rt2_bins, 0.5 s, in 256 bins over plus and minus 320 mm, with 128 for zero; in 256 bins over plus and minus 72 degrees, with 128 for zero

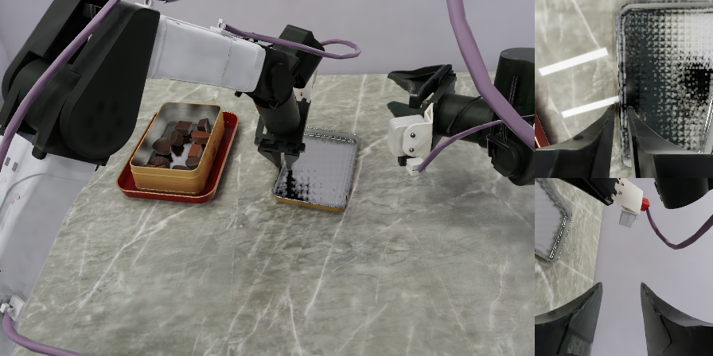R 427 -166 158, 57 80 -15, 10 12 99, 45. L 449 -6 20, 49 -14 -86, -26 -96 1, 18. Camera -138 12 516, 73 2 -68, 0 -100 -2

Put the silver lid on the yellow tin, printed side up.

0 128 128 128 128 128 128 127 128 127 139 127 127 127 255
